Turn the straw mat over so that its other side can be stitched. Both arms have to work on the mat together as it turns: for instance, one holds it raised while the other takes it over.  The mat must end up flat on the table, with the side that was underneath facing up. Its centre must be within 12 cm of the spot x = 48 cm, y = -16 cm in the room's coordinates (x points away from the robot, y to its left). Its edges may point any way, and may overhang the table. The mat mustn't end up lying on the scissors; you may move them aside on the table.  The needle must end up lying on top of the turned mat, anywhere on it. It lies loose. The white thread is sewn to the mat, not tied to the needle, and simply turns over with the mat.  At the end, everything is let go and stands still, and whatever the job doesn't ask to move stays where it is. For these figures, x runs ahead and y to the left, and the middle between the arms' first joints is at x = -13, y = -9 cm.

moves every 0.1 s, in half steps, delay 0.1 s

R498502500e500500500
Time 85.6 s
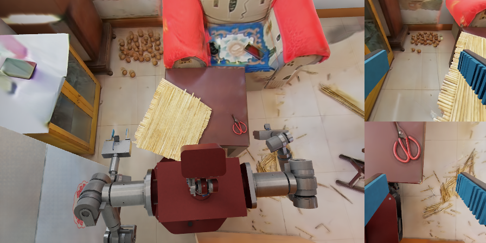C571 R609797334499595532600500504075e622767263 L408801340494539592600501506074e423758207

R498502506500504502500e498500504 L496494502
R494506508500510504500e496502506 L496494502
R489510511500514504500e494502508 L498496502
R485514513498516506500e489502509 L498496502
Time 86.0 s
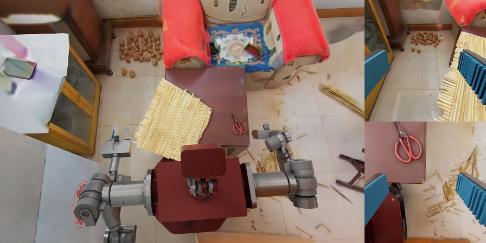C571 R607799334498595531600502499074e621767263 L408801340494540592600501506074e423758207

R479518515497520510500e487502511 L498496502
R475522516497524510500e483504511
R473524516495526510500e481504513
R467526518495530512500e479502515
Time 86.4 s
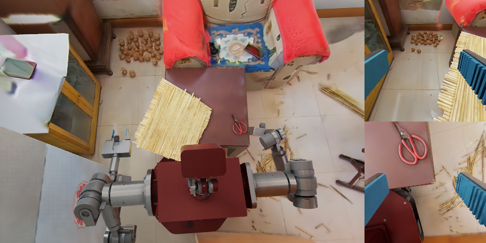C571 R602804337496596529598509481074e618768265 L408801340494540592600501506074e423758207

R463530520495532512500e477502515
R461532520493534512500e475502516
R457532519493536512500e473502516
R455534519493538512500e473502514
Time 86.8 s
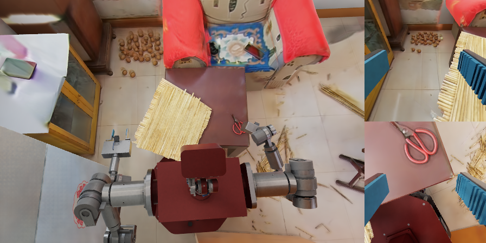C571 R593812340494597525588516455074e612769267 L408801340494540592600501506074e423758207

R453534517493538512500e471500514
R449534517493538512500e471500514
R447534515493540510500e469500514
R447534515495540510500e469498514
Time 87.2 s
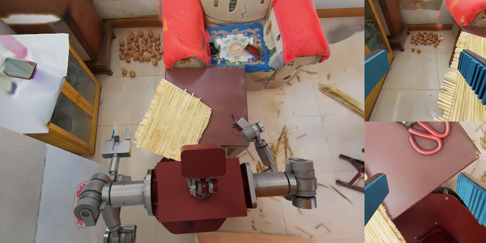C571 R582820343493598520568520430074e606769271 L408801340494540592600501506074e423758207

R447532515496540508500e469498514
R447532513494540508500e467496518
R447532511494540508500e467496516
R447530509496540506500e469494514
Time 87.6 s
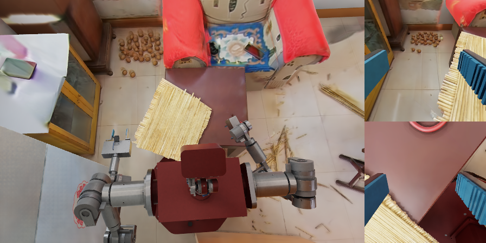C571 R569828344492598518541519411074e598768273 L408801340494540592600501506074e423758207

R449526509496538506500e469494514
R451526507496536506500e469494514
R453524507498534504500e471492512
R456522505498532504500e473492512
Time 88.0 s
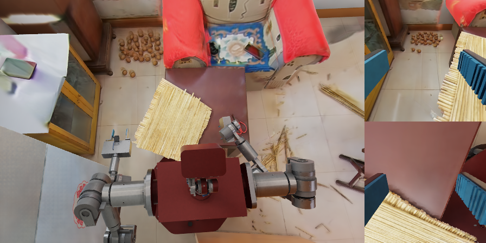C571 R558834345493599516511516402074e591767276 L408801340494540592600501506074e423758207

R458520503498532504500e473492510
R462516506500530502500e473492510
R464514506500528502500e477492511
R468514504500526502500e479492509
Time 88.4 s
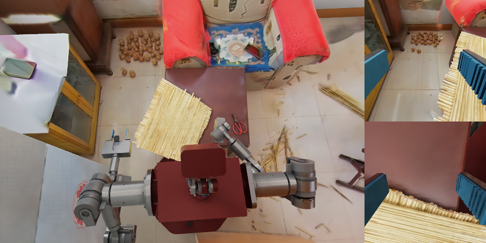C571 R548839344494599515486515402074e585765278 L408801340494540592600501506074e423758207

R474512502500522502500e482492507
R478508505500520502500e484494507
R480508505502518502500e486494507
R484506503502514500500e490496505
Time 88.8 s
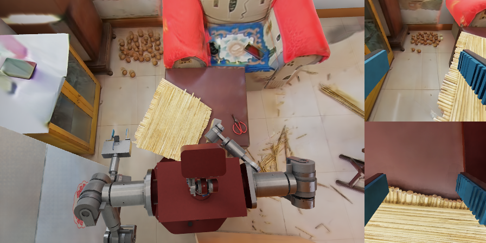C571 R541842344495599516469514406074e581764279 L408801340494540592600501506074e423758207

R490504503500512500500e492496505
R496502506500508500500e494496506
R500500506e498498504
R502500506e500500502
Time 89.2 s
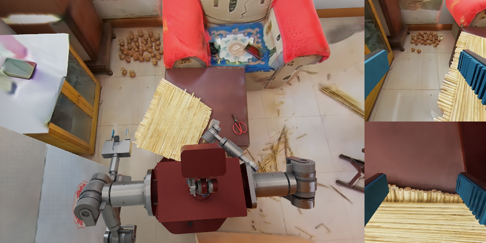C571 R539843344496599516462513408074e579763280 L408801340494540592600501506074e423758207

R504498506
R504498506
R504498506
R504498504
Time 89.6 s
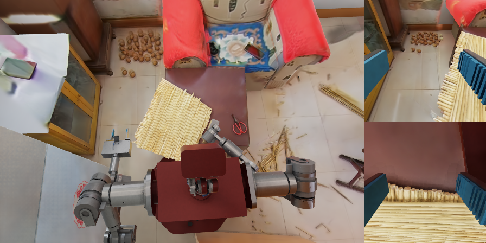C571 R538843344496599516462514408074e578763280 L408801340494540592600501506074e423758207

hold
hold
R502500502500502500487 L498512504494504502500
R500498502500502500487 L496524508490506501500
R500498500500500500495 L495526510488508501500
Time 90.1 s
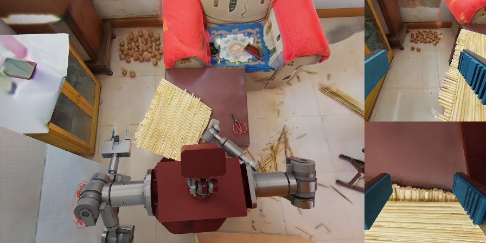C571 R538843344496599516462514409065e579763280 L407802340495542591600502504074e419758208

R500500500e523502515 L497526510488508501500
R500500500e529502522 L497524510490508501500
R502500502500500500487 L496524508488508503500
R498498500500500500487 L496524508488508503500
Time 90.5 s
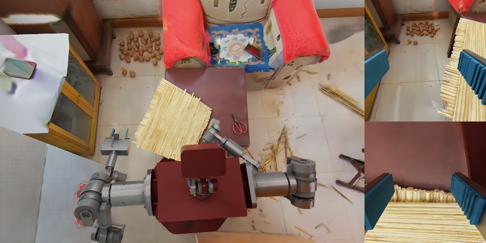C571 R539843345497599516462514409058e581763282 L406808342500550587600503498074e407759212

R498498498500500500495 L495524510488508501500
Re527498522 L495526510488508501500
R500500500e530498526 L495524510490508501500
R502502498500500500487 L495522510490508501500
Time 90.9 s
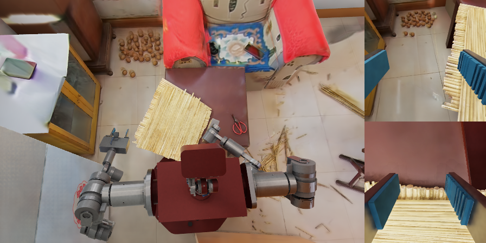C571 R538842345496599517462514409050e582763284 L405814344504558582600504492074e396758218

R500500498500500500487 L496524508488508503500
R498500498498500500495 L496526508488508503500
Re521496523 L495524510488508501500e445484543
Re523496521 L495522510488506501500e449484543
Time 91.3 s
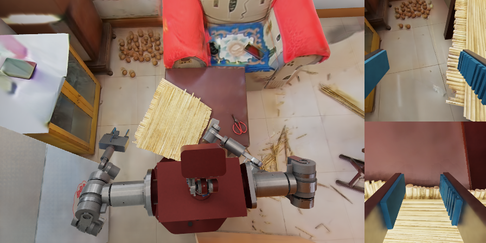C571 R538842345496599516462514409037e584763285 L405819346508565576599504486074e386757225

R502500500500500500487 L495524510490508503500
R498500500500500500487 L495524510490508501500
L495524510488508501500
L495524510488508503500
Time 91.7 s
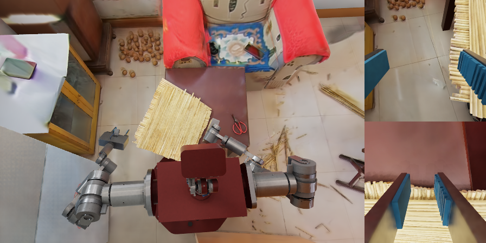C571 R538842345496599517462514409026e586762287 L404825347511571569598504480074e376753235

Re517494519 L496524508488506503500
R498498500500500500487e517494521 L496524508488508501500
R500498502500500500487 L495524510488508501500
L495524510488508501500
